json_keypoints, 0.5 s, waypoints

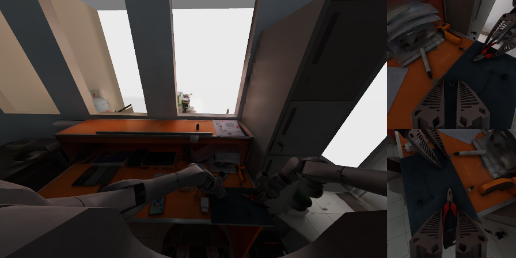R 192 -370 25, 13 32 -94, 93 -36 0, 42. L 235 -174 20, 37 -44 -82, -77 -64 -1, 38. Base. Camera -233 24 735, 89 1 -46, 1 -100 0
{"right": {"points": [176.9, -408.5, 138.2, 163.5, -359.2, 25.3, 221.1, -381.7, 25.5]}, "left": {"points": [190.1, -121.2, 118.3, 212.8, -192.5, 20.1, 257.0, -155.5, 20.4]}, "base": [0.0, 0.0, 0.000]}

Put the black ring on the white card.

{"right": {"points": [176.6, -408.7, 138.2, 182.7, -367.0, 25.4, 201.4, -374.3, 25.5]}, "left": {"points": [189.8, -121.9, 119.9, 214.4, -191.6, 21.8, 254.7, -158.3, 22.1]}, "base": [0.0, 0.1, 0.000]}
